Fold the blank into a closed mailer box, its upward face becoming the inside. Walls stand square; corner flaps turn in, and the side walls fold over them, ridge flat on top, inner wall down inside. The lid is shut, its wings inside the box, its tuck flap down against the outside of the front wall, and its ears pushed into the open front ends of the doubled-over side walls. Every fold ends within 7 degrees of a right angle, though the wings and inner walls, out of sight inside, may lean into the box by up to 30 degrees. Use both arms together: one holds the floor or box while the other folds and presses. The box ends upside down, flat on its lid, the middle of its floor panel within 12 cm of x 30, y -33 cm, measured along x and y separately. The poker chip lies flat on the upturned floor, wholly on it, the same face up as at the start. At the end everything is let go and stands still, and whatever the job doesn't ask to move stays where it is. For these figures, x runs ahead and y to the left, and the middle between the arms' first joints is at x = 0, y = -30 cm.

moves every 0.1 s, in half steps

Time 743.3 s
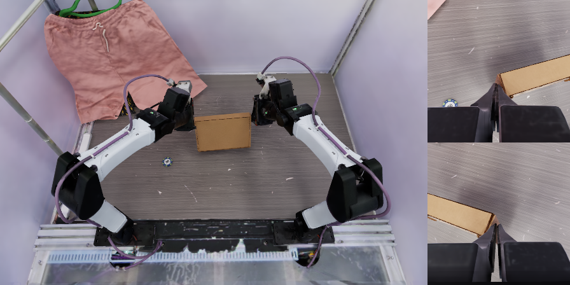C561 R537692390460566564591524533000 L486692384528569567596478483000

R496502499 L507498507
R496502499 L507498505
R496502499 L507498505
R495500505509498504500 L506496511512502498500
R494498513521498504500 L506494519524502497500
R495492525540498506500 L506488531543502500500
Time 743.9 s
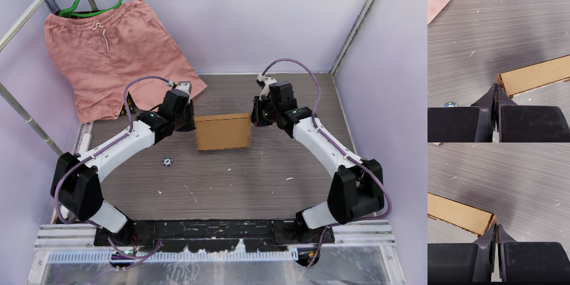C561 R537694390459562566591523535000 L486693385528566570596479481000

R493480538556498507500 L504478542560502503500
R492470553571500508500 L504468552572500502500
R492460563581502507500 L504458560580500503500
R492460575585502508500 L504458573584498502500
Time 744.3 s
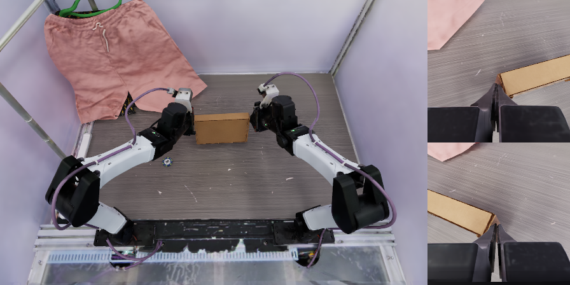C561 R536696394456542579590516542000 L485695389528545585596489474000

R492460583589504509500 L503460577588498501500
R492464585585504510500 L505470578582498500500
R493474581577504509500 L504488573572500502500
R494474562565502510500 L505496558557502501500
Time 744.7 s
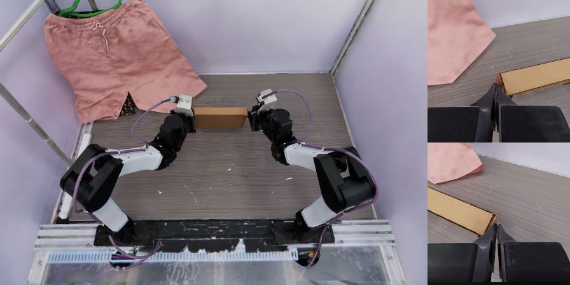C561 R535699404456514589590503544000 L484696400525514596597502474000

R496470550555500510500 L508498541545504499500
R500488531538500509500 L510516520528506497500
R502512518524500506500 L512540510514508497500
R500526508513500504500 L513554502502508500500
